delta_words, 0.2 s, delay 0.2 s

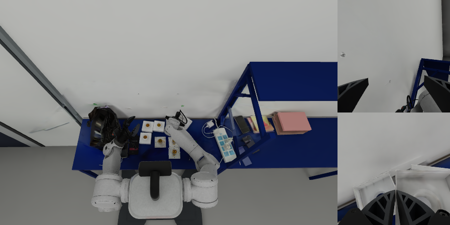R 83 1296 615, 18 78 60, 91 11 -41, 2. L -184 1086 500, 62 -54 58, 45 -36 -82, 89. Camera 1395, 2 89 46, 100 -2 0

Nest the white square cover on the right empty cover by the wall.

R right 25 down 16 away 17 tipaway 3 cw 2 tipright 7 close 2 L open 1
